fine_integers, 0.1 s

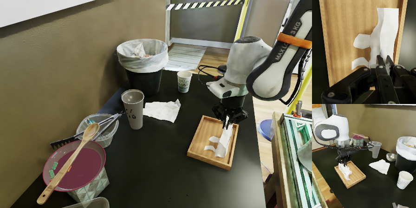R 316 -52 110, -1 0 -100, -100 6 1, 9. Camera 351 561 641, 32 -73 -60, -92 -38 -2
31585,-5188,10982,21445,-22831,-89,861

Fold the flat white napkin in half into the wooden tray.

34296,-5598,7758,21506,-22849,82,0
